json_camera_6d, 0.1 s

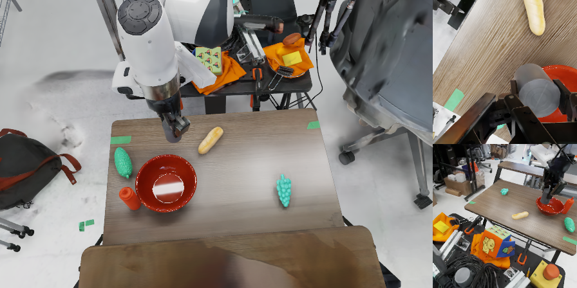R -108 -42 802, 2 46 89, 65 67 -36, 43. Camera 862, 0 -45 -89
{"arm": {"position": [-0.108, -0.042, 0.802], "rotation": [0.759, -0.585, 0.285, 0.651, 0.666, -0.364], "gripper": 0.043}}

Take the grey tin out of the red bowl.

{"arm": {"position": [-0.108, -0.038, 0.867], "rotation": [0.640, -0.688, 0.342, 0.769, 0.571, -0.288], "gripper": 0.004}}
